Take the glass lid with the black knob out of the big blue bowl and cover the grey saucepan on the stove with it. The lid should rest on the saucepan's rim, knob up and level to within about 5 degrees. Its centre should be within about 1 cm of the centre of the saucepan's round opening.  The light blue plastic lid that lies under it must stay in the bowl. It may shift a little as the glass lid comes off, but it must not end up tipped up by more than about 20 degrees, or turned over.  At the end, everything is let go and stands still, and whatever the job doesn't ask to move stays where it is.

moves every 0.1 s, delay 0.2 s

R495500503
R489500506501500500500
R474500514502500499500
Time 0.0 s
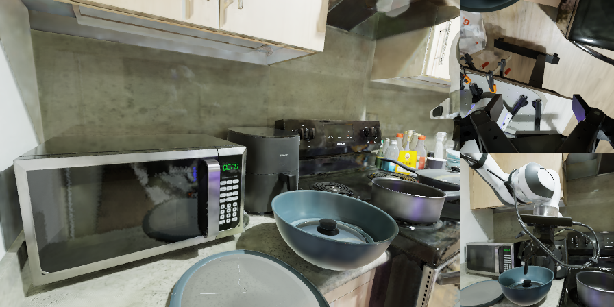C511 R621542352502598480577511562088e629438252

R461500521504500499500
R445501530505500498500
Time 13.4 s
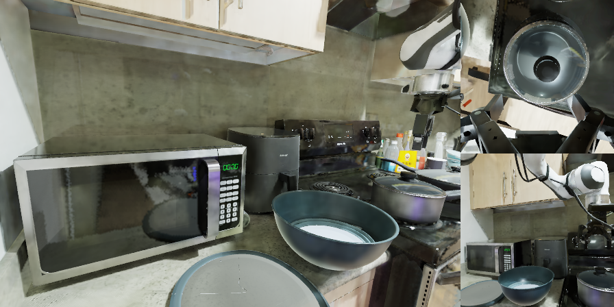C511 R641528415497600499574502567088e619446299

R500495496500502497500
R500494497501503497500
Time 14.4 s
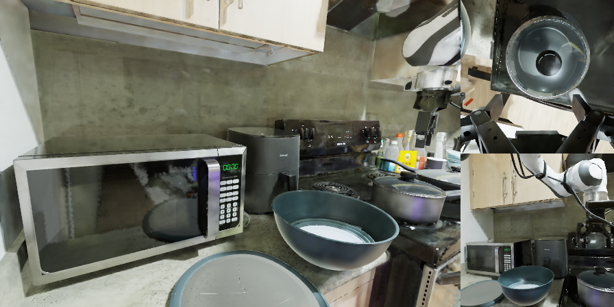C511 R641526413499600499576501565088e619445297

R500501503
R500501503
R500501503
R500501502
hold
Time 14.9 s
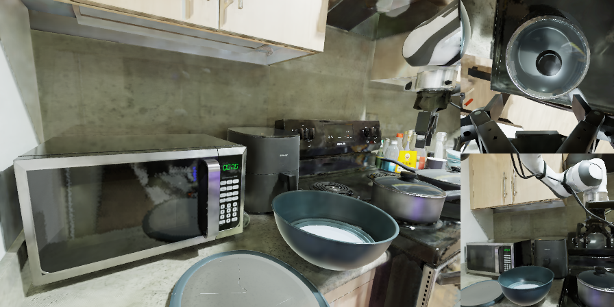C511 R641526413499600499576501565088e619445297

hold
hold
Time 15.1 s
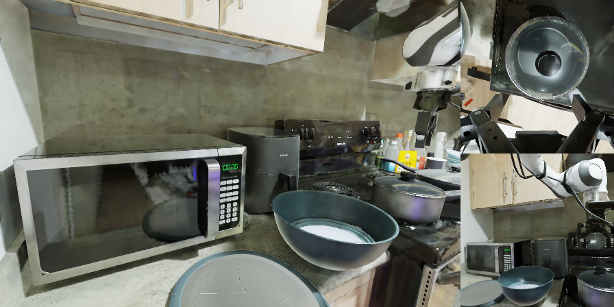C511 R641526413499600500576501565088e619445297

hold
hold
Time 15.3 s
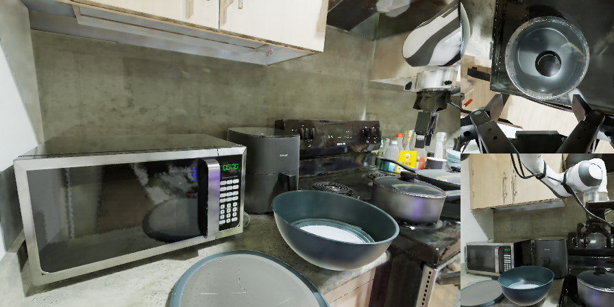C511 R641526413499600500576501565088e619445297

hold
hold
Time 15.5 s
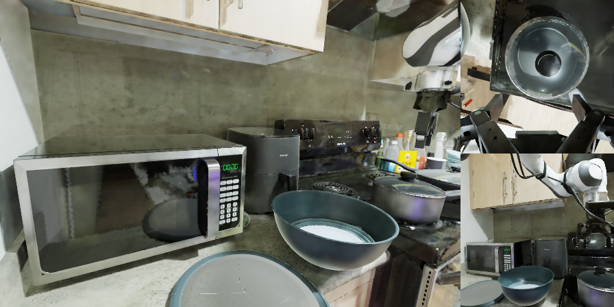C511 R641526413499600500576501565088e619445297

hold
hold
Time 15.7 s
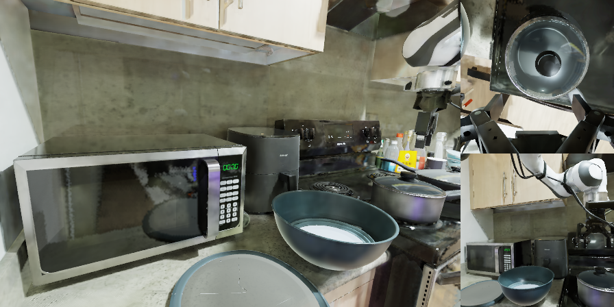C511 R641526413499600500576501565088e619445297

hold
hold
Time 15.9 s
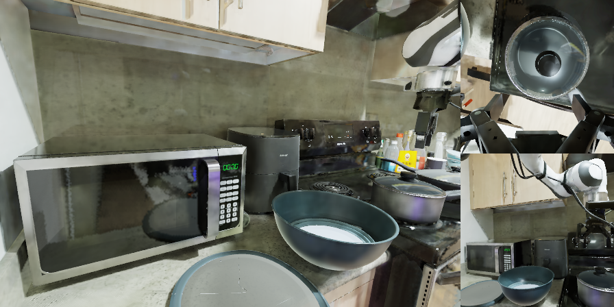C511 R641526413499600500576501565088e619445297

hold
hold
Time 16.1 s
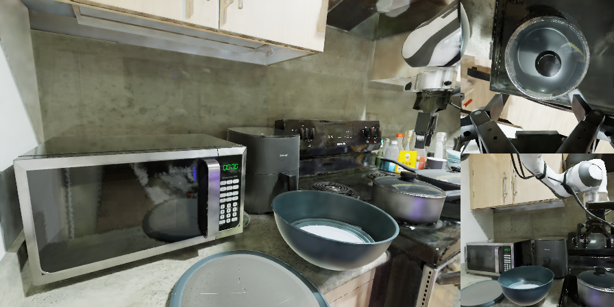C511 R641527413499600500576501565088e619445297

done
